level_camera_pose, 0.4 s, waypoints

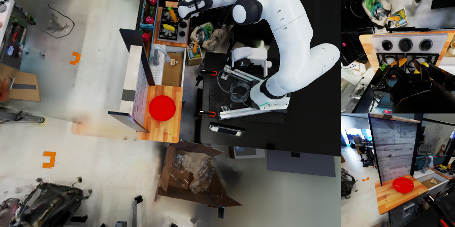R 78 1061 938, -19 97 14, -14 12 -98, 57. Camera 1144, 2 98 21, 100 -2 0
R520765485481597514486512402057

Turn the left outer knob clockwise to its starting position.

R527764467499600500558501419056
